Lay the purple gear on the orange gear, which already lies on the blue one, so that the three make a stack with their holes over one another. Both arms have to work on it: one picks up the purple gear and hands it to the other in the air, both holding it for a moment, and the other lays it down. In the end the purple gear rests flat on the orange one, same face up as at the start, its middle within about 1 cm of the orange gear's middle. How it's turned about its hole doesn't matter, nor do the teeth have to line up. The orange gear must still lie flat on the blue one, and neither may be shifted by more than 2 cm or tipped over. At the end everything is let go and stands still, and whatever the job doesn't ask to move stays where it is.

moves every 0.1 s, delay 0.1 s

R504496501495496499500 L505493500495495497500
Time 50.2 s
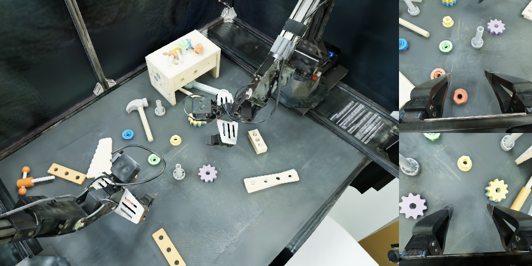C556 R501680376449585512496484599063 L462680333546568557579497439062

R508492502491492497500 L510486501489490493500
R509486501487490499500 L517478504487487491500
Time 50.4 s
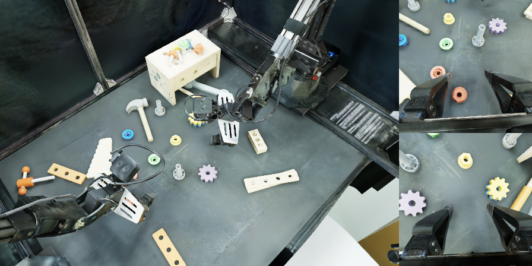C556 R503681376450586508492486599063 L462680332545570556582493443062

R509485502486490500500 L519477506487487491500
R509484501486489502500 L522478506486487492500
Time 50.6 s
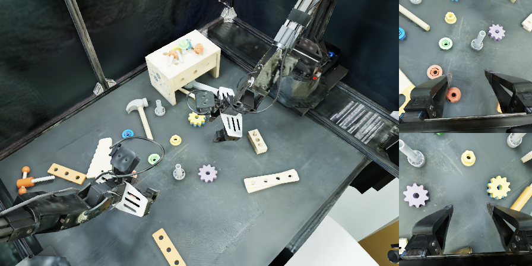C556 R505678377452587496484495599063 L465676333544573552587482453062

R509485501486489503500 L524478507485486493500
R509485499487489505500 L525479507486487495500
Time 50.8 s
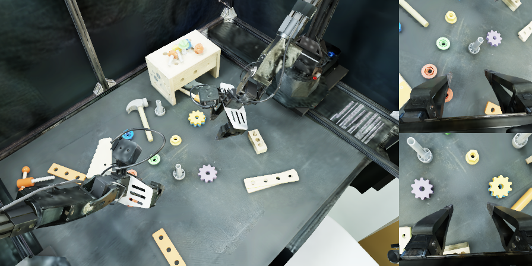C556 R507676377452586486476502597063 L469673333543576548590471466062

R510485498487489506500 L524481508487488498500
R510486497488489508500 L524485508487488498500
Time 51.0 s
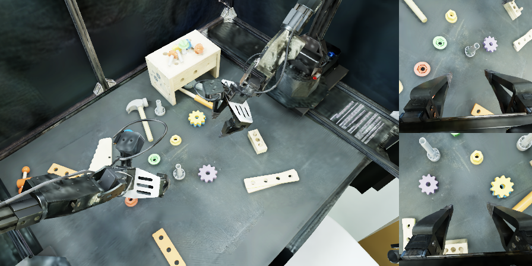C556 R509674377451584477469508595063 L472671334540580545592467477062

R510486497488490509500 L525487508486487498500
R510486496489489510500 L526487509487486499500
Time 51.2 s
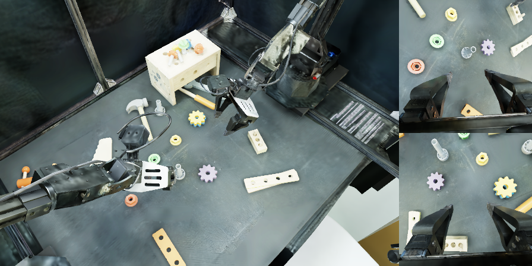C556 R511672376448579468463514592063 L476669335537584540593464488062

R510486496490489511500 L526488509487485500500
R509487495492489512500 L526489509487485501500
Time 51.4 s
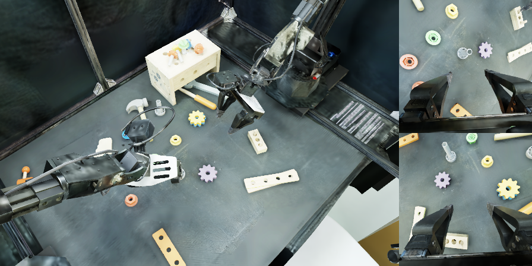C556 R513670376447575461458516589063 L478669336534586537593464499062

R509487494493489513500 L526491509487485502500
R510489494494490514500 L526492510488485502500
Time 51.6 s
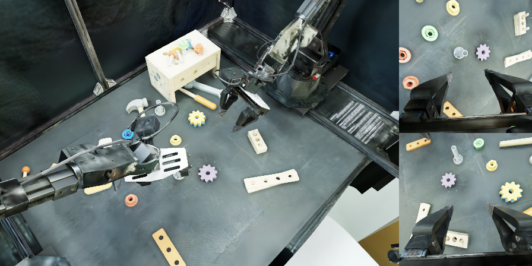C556 R515668375445569452448517584063 L483668337528591531593466515062

R510488493493491514500 L525492510489484502500
R510488492492494514500 L524493510490484503500
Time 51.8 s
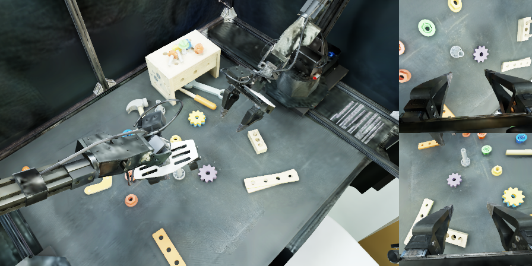C556 R517666374444563446440514579063 L487668339524594526591469528062

R511488491492494513500 L523494509490484504500
R511488490493493513500 L522495510491483505500
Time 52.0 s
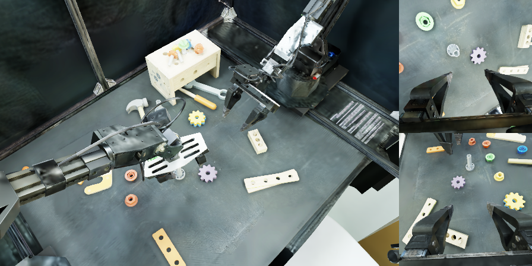C556 R519665373441556441435512575063 L490668340518596521588474540062

R511489491495492513500 L522496510492483505500
R511489490497491514500 L521497510493483505500
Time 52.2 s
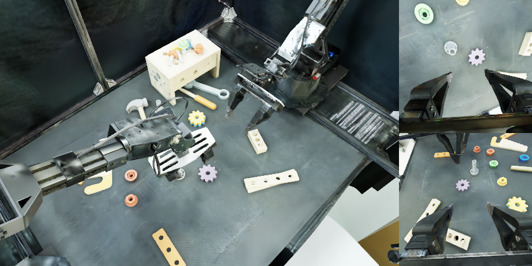C556 R521663372440551438432510573063 L493669341514597518584479549062

R512489489497490515500 L520497510493483505500
R508493492498494510500 L518498511494482506500
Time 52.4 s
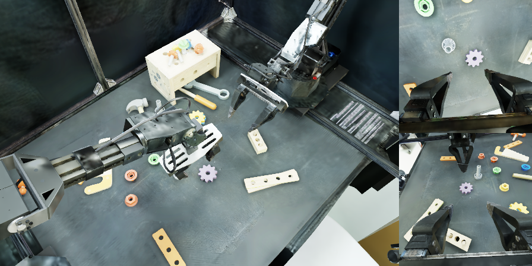C556 R523662370440545434427505569063 L496670343508599513579485560062

R503496496499497505500 L517499510494482506500
L516500510495482507500
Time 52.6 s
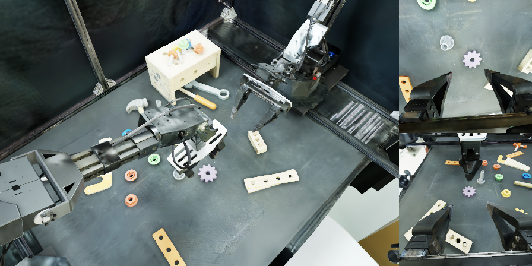C556 R524660369440541431425502566063 L499671344503600509571492570062

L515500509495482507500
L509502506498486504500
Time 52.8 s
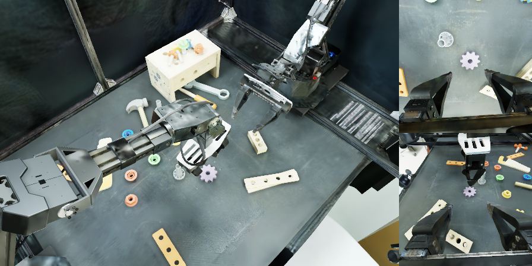C556 R524660369441540430424501565063 L501673346497600504562499578062

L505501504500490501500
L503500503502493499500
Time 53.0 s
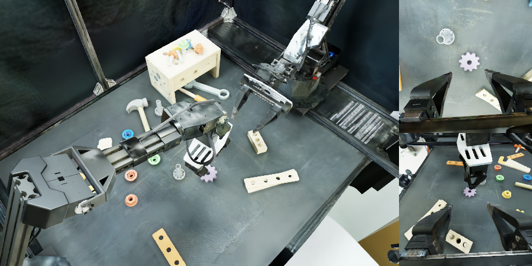C556 R524660369441540430424501565063 L502675346493600501555503584062

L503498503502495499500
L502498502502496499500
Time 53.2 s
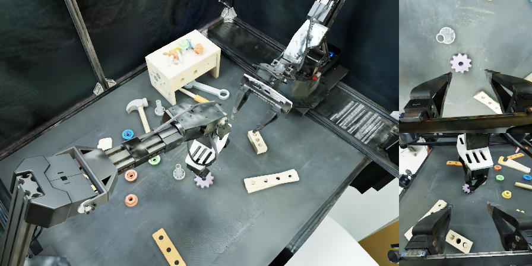C556 R524660369441540430424501565063 L502677347493600501551502586062

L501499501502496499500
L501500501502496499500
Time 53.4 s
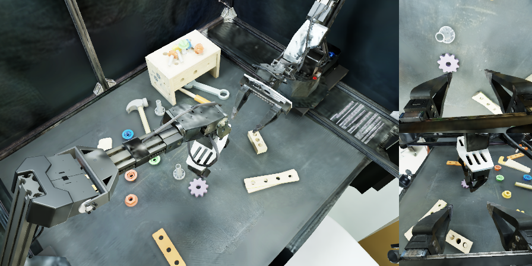C556 R524660369441540430424501565063 L502678347493600501548502587062

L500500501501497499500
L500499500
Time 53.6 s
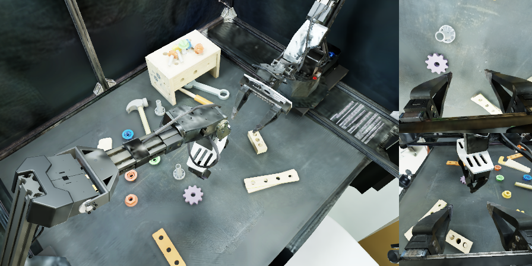C556 R524660369441540430424501565063 L502679347494600502546502589062

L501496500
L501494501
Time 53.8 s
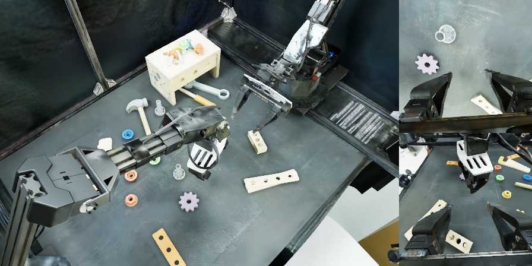C556 R524660369441540430424501565063 L502680347493600501545502589062

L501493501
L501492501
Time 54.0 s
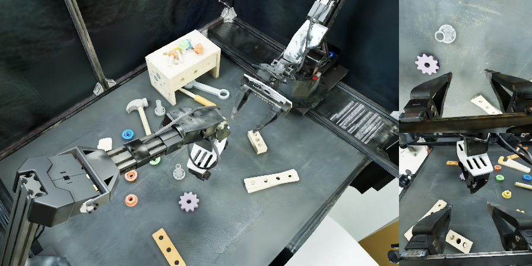C556 R524660369441540430424501565063 L502680347493600501545502589062

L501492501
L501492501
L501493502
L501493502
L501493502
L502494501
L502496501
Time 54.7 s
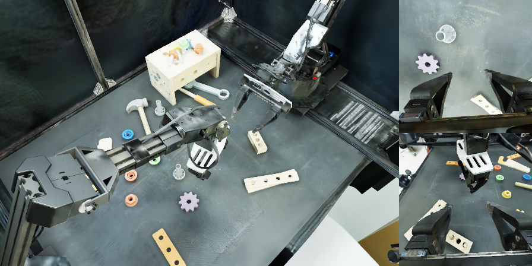C556 R524660369441540430424501565063 L502679347494600502545501589062

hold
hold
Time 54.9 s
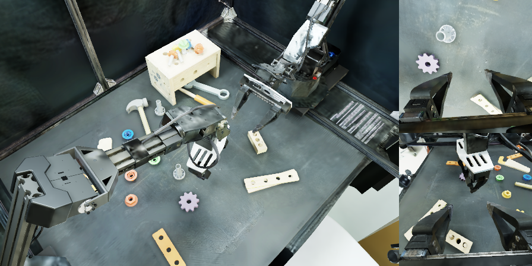C556 R524660369440540430424501565063 L502679347494600502545501589062

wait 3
L493502490
L486503480
L482504472
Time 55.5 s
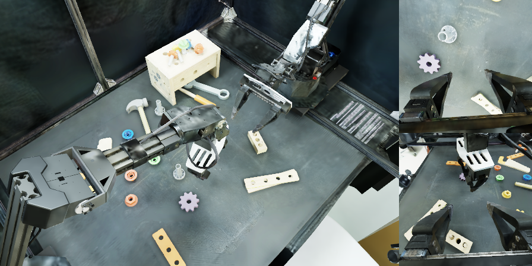C556 R524660369440540430424501565063 L501678345494600502545500589062

L480506468
L480508468
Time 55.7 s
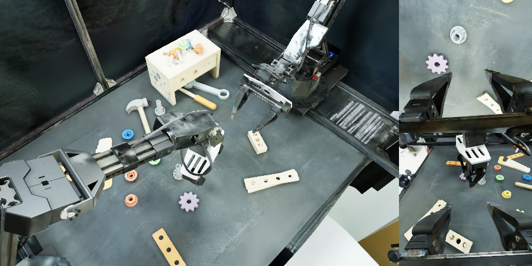C556 R524660369440540430424501565063 L498678341495600503545500589062

L478508468
L478509469
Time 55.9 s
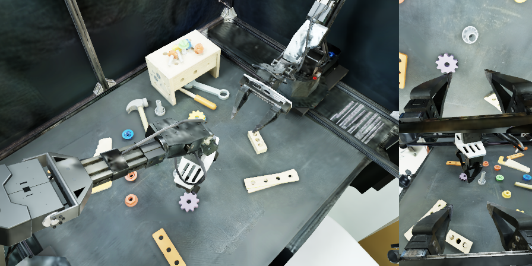C556 R524660369440540430424501565063 L495678336495600503545500589062

L480509471
L484509478
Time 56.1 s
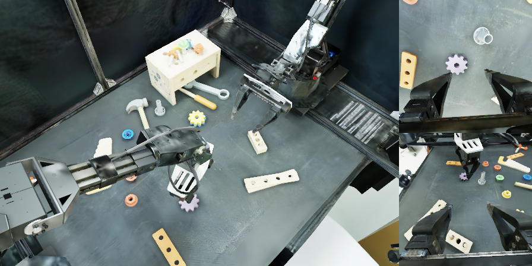C556 R524660369440540430424501565063 L492678331495600503545499589062

L491515487
L494520493
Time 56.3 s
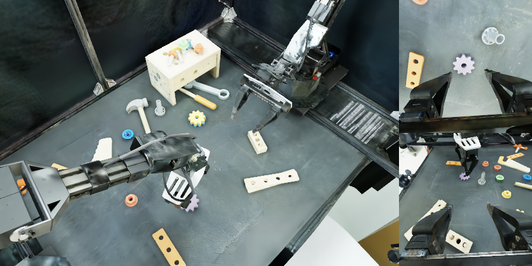C556 R524660369440540430424501565063 L490679328496600503545499589062

L495522495
L495523495499501503500
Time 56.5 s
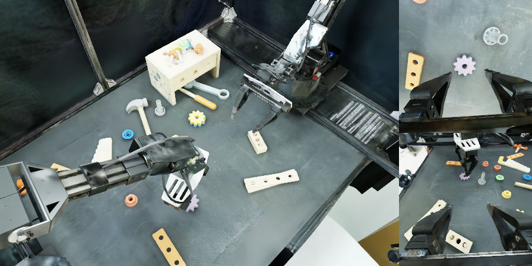C556 R524660369440540430424501565063 L490680328497600504545498589062

L495523495498501503500
L495522495498500503500
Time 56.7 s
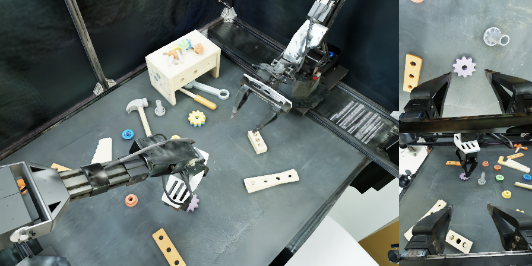C556 R524660369440540430424501565063 L490682328497600505546497589062

L495522494498500503500
L494522494497500503500
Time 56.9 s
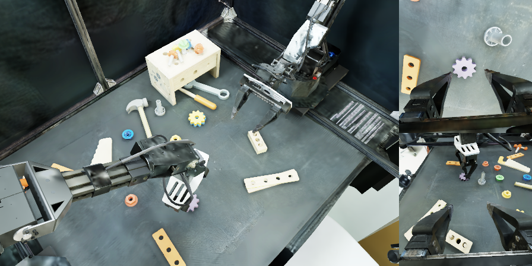C556 R524660369440540430424501565063 L490683328497600505546497589062

L495521494497500503500
L495518494498500503500
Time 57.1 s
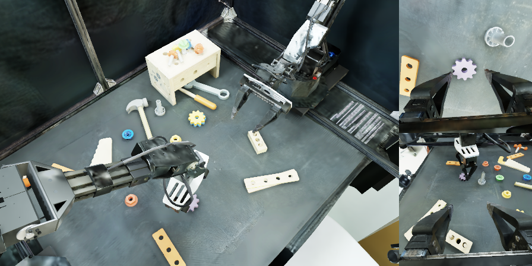C556 R524660369440540430424501565063 L490685328497600505546497589062

L494515495498500503500
L494514494497500503500
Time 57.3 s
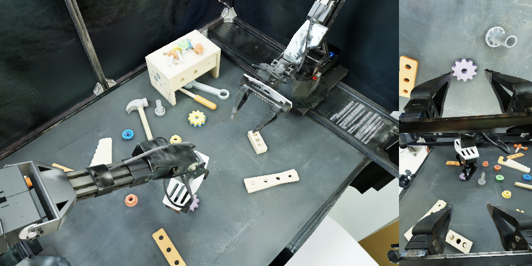C556 R524660369440540430424501565063 L490685328497600505545497589062

L494514494497500503500
L494514494497500503500
L494513494498500503500
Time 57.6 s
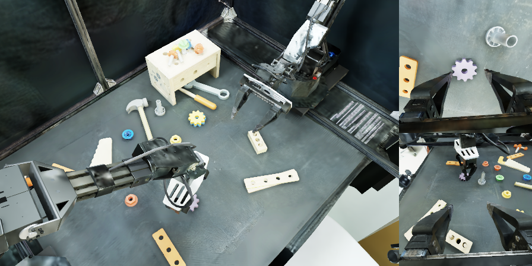C556 R524660369440540430424501565063 L490686328496600505545498589062

L496510496498500502500
L498506498
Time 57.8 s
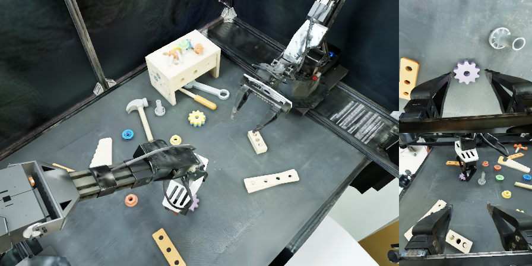C556 R524660369440540430424501565063 L489688327495600503545499589062

L499503498
hold
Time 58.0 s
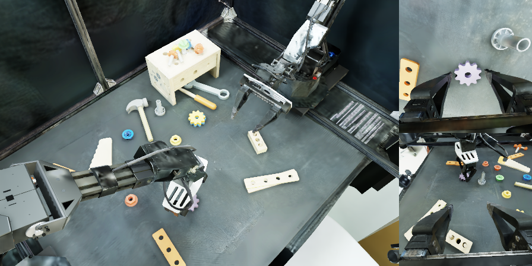C556 R524660369440540430424501565063 L489689327494600503545500589062

hold
hold
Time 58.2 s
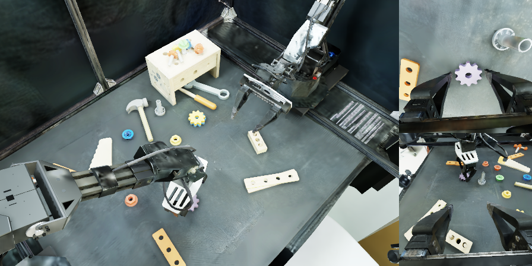C556 R524660369440540430424501565063 L489689327494600502545500589062

hold
L500500500500500501460
L500500500500501501460
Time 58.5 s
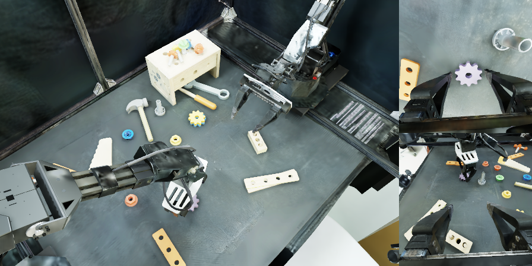C556 R524660369440540430424501565063 L489689327494600502545501589056

L500499501500500500460
L501499501501500500460
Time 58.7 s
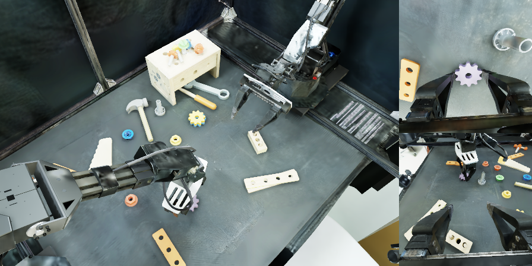C556 R524660369440540430424501565063 L489689327494600502545501589051

L501499500500500500460
L501485502
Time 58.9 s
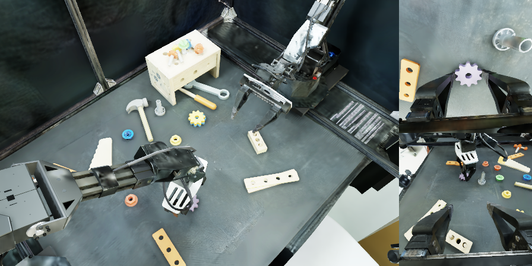C556 R524660369440540430424501565063 L489689327494600502546501589051

L502469503501499500490
L503463504
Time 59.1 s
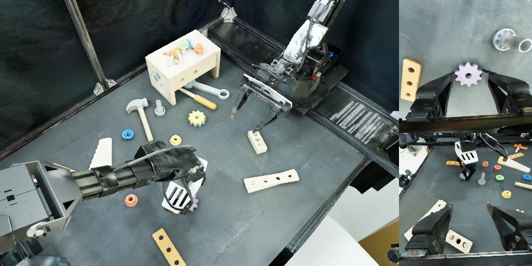C556 R524660369440540430424501565063 L488687326492600502546502589051

L505458509502497498490
L507455513502496497490
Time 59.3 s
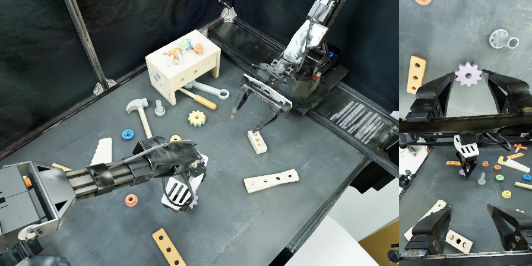C556 R524660369440540430424501565063 L488682327492600502545502589051

L506459513502496497490
R490496489499501500500 L507461519502495497490
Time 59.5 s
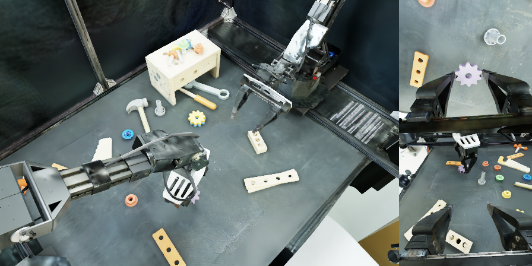C556 R524660369440540430424501565063 L490676328492600502545502590051

R480492479 L507463525502494497490
R475489473498500502500 L508465527502494497490
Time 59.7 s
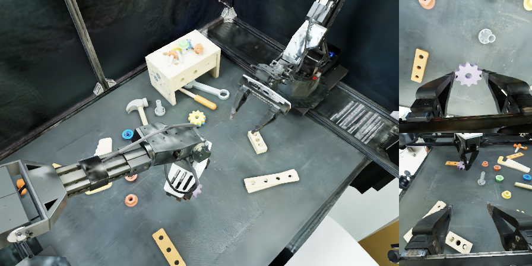C556 R522660367440540431425501566063 L491670330493600503543501590051

R475494473499500502500 L507476529502494498490
R477499476 L507485529501494499490
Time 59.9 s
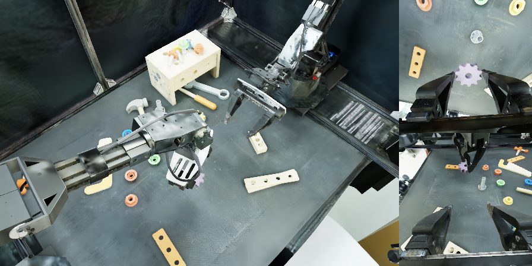C556 R518659363440540431425501566063 L492664335494600503541499591051

R480502480500500500500 L507491527501494499490
R483501483 L505492523501495499490
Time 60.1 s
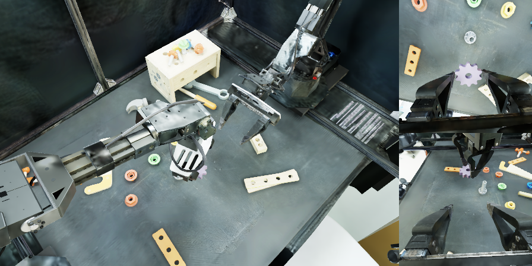C556 R515660359440540431425501566063 L494663339494600503538499592051

R486500486 L504493520501496499490
R490499489 L503493515501497498490
